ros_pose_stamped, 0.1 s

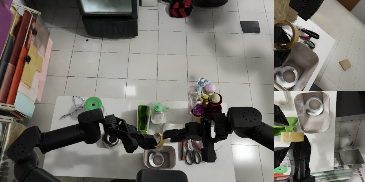R 295 -68 263, -2 66 -75, 9 75 65, 47. L 276 -5 204, -9 -75 -65, -62 56 -56, 12. Camera 70 51 1262, 41 3 -91, 3 -100 -2
right_pose: {position: {x: 0.2955, y: -0.0685, z: 0.2633}, orientation: {x: -0.040, y: -0.936, z: -0.350, w: 0.027}}
right_gripper: {position: 0.0469}
left_pose: {position: {x: 0.2762, y: -0.0047, z: 0.2043}, orientation: {x: 0.278, y: -0.865, z: 0.379, w: 0.176}}
left_gripper: {position: 0.0121}

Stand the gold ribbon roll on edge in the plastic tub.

right_pose: {position: {x: 0.2949, y: -0.0539, z: 0.2485}, orientation: {x: -0.051, y: -0.938, z: -0.341, w: 0.032}}
right_gripper: {position: 0.0464}
left_pose: {position: {x: 0.2762, y: -0.0043, z: 0.2040}, orientation: {x: 0.279, y: -0.865, z: 0.378, w: 0.176}}
left_gripper: {position: 0.0000}
